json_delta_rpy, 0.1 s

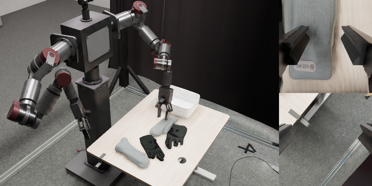R 322 -456 244, 32 3 -95, 63 -75 19, 82. L 453 86 54, 7 -27 -96, -99 5 -9, 45. Camera 1203 -1302 1317, -46 69 -56, 83 56 0

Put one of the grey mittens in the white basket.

{"left": {"grip": 0.00}}
